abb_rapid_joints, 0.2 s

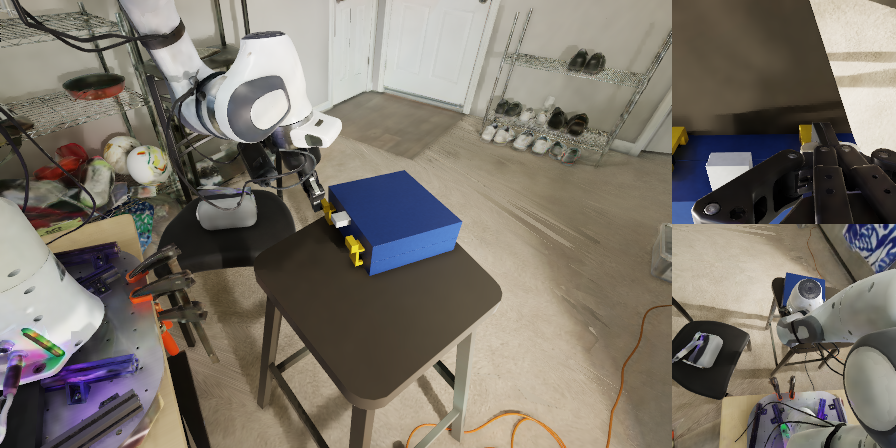R joints 0 13 2 -147 -22 172 32, 502 28 4, 23 -5 -97, 16 99 -1, 0. Camera 223 -494 441, 41 65 -64, 86 -52 3
MoveAbsJ [-0.4,13.1,1.7,-146.9,-21.5,172.1,32.1], vmax, fine, tool0;
g_MoveTo 0.0;

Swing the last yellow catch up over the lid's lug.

MoveAbsJ [-2.7,13.8,4.3,-145.1,-18.7,170.2,28.8], vmax, fine, tool0;
